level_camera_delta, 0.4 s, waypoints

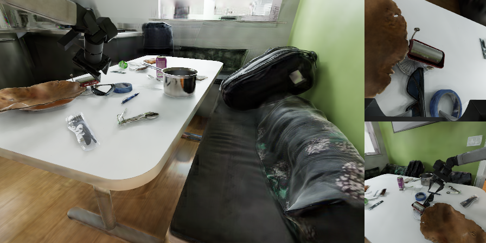R -328 206 739, -44 69 58, 33 -48 81, 44. Camera 299, 2 48 87, 100 -4 0

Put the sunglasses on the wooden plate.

R479555532498500501499
